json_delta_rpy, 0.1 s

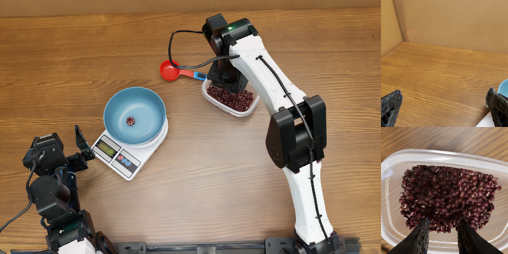R 434 -78 88, 1 -5 -100, -43 -90 4, 27. L 275 344 180, 95 27 -17, 27 -96 0, 90. Camera 31 28 897, 34 0 -94, -3 -100 -1

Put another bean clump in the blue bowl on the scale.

{"right": {"position": {"x": 0.5, "y": 0.4, "z": -3.1}, "rotation": {"roll": 0.1, "pitch": -0.1, "yaw": -0.1}, "grip": 0.31}}
